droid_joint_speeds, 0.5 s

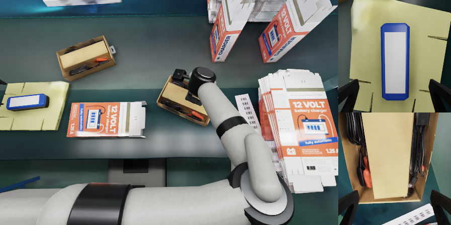R joints -54 81 -62 -108 10 38 -56, 390 -397 156, 4 -3 -100, 90 -42 5, 88. L joints -40 86 -45 -90 17 -12 -69, 391 424 167, 5 -35 -94, -99 -10 -1, 88. Camera 130 -278 788, 26 0 -96, -1 -100 -1

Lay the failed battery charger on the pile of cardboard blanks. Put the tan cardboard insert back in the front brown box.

[0.00, 0.00, 0.00, 0.00, 0.00, 0.00, 0.00, 0.00, 0.00, 0.02, -0.01, -0.02, -0.01, 0.00, 0.04, 0.01]
